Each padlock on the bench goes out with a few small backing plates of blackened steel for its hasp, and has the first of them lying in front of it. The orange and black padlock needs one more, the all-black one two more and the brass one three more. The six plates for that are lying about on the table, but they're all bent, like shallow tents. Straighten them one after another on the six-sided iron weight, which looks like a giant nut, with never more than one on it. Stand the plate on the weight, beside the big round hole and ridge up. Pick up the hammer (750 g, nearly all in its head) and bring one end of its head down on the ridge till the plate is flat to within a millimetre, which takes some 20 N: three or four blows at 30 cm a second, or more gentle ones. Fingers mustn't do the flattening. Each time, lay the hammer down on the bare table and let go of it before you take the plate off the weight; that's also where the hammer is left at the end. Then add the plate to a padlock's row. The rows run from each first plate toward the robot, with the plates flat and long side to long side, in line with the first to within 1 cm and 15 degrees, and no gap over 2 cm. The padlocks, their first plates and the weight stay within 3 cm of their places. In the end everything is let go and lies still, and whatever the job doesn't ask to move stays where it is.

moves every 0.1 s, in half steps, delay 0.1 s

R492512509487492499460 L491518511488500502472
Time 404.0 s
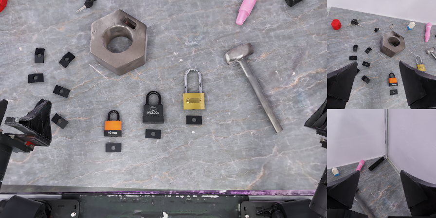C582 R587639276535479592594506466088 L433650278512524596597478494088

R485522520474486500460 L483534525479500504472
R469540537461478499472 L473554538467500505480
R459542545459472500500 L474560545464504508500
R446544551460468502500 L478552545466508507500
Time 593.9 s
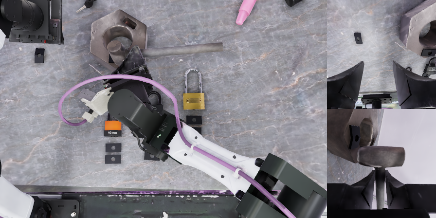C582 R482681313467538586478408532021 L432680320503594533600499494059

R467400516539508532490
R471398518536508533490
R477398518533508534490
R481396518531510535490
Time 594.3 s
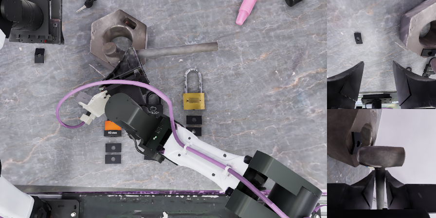C582 R480681313466534587476407527021 L432680320503594533600499494059

R485394520528510536490
R486396518528510536490
R486398518526510535490
R486402518526508535490
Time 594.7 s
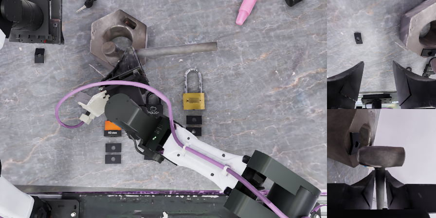C582 R480680313466532588476406525021 L432680320503594533600499494059

R483410514523506532490
R484426511520504528490
R489446506515500522490
R493466501508498517490
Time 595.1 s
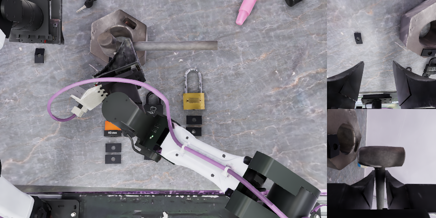C582 R479672315468523592484403519021 L432680320503594533600499494059

R496482500504498511490
R496490500501498507490
R496494498
R498496499
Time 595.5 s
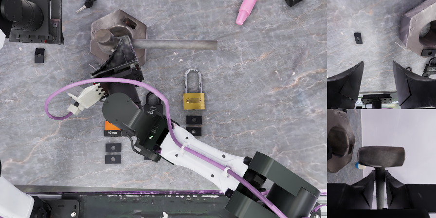C582 R478669315467518593490402516021 L432680320503594533600499494059

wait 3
R497522501498498499490
R498546504497498497490
R499570506495498496490
R501594509494498493490
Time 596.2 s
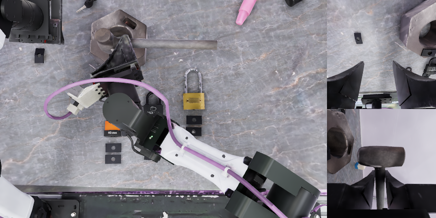C582 R478668315467517593491402515021 L432680320503594533600499494059

R501624507499496502490
R504638502506496511490
R509642499516498524490
R512634498522498535490
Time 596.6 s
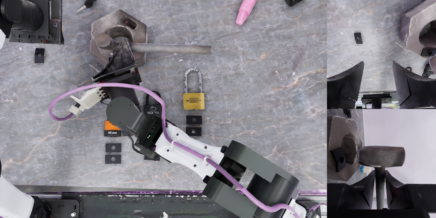C582 R476680316465512593496401512021 L432680320503594533600499494059

R512538498510498517490
R515468496492498488490
R515460496474498458490
R515456496467498449490
